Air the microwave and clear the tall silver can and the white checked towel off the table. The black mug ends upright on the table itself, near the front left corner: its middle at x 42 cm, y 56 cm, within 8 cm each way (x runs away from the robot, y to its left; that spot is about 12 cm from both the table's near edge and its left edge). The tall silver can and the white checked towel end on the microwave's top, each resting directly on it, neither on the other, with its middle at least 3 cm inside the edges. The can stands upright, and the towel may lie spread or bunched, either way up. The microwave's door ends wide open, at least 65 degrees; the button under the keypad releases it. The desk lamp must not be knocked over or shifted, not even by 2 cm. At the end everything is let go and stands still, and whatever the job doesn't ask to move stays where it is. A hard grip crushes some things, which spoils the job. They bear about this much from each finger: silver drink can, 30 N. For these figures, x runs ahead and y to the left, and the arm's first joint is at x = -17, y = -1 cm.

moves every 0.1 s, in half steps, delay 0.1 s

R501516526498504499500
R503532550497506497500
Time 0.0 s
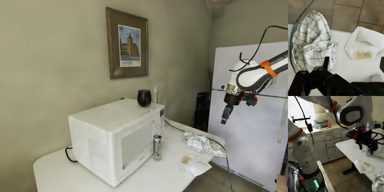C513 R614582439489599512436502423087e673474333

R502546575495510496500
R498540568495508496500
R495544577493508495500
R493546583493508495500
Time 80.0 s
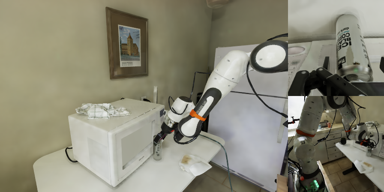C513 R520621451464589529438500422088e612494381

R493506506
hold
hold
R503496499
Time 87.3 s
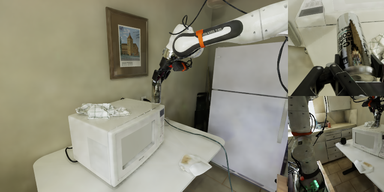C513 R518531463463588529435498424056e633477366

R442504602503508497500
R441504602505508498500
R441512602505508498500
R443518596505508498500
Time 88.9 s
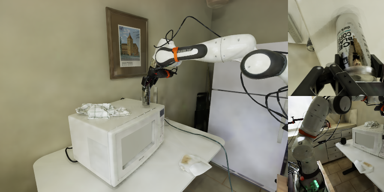C513 R502543491465589528432497426056e612501390

R496512505509506499500
R499506504509506499500
R499504504508506496500
R499504502508506496500
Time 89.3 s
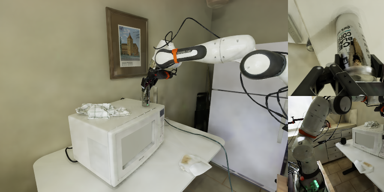C513 R501544491464589529432497426056e612501390

R499504502508506496500
R497504501507506498500
R500502500504504500500
hold
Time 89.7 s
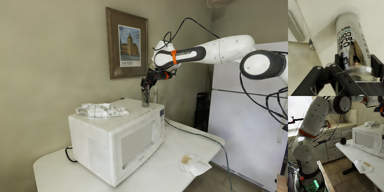C513 R501545492466588532431499427056e611501389

R508500496
R508500496
R506500496
R503500497
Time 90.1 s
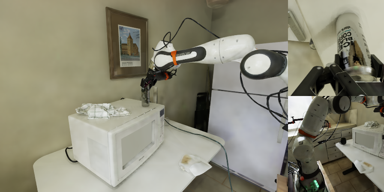C513 R501545492466588533431500428056e611500389

hold
hold
hold
hold
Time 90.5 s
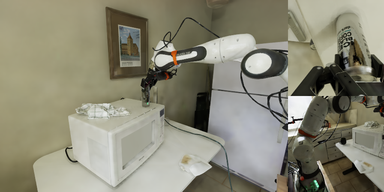C513 R501545492466588533431500428056e611500389

R500500500500500500524
R500498500500500500524
R500498500500500500522
R500498500500500500512
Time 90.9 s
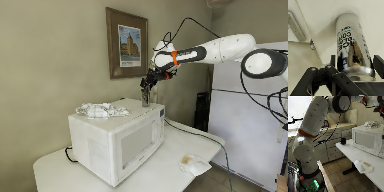C513 R501545492466588533431500428068e611500389

hold
hold
hold
R520490480
R541484460
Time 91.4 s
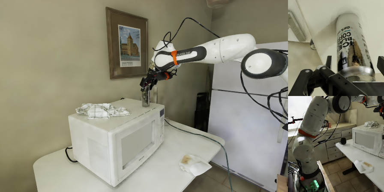C513 R502545492466588533431500428080e612499388

R560476441
R556480446
R569494442
R576508441497498501500
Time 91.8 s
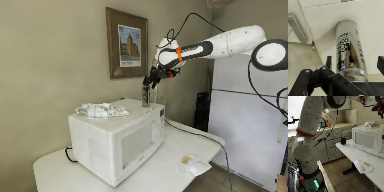C513 R507542486467588533431501428080e617492383

R583522437
R566518450
R564530454497496501500
R565542458497492501500
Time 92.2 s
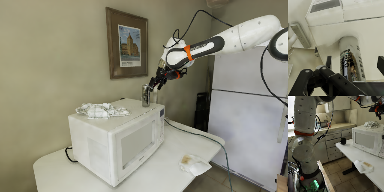C513 R517544480468589533430502429080e625484376

R568556461497490501500
R554544471497492503500
R552548475497492501500
R549552478497490501500
